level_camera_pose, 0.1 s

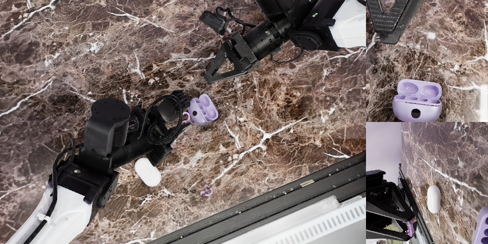R 55 636 213, -79 38 -48, 29 92 25, 24. L -8 644 125, 71 55 44, 57 -9 -82, 27. Camera 753, 0 98 19, 100 0 0
R514659303421538452529592525024 L498661281571555544557491418027

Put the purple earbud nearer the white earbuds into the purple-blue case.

L500659288584537540541504409023
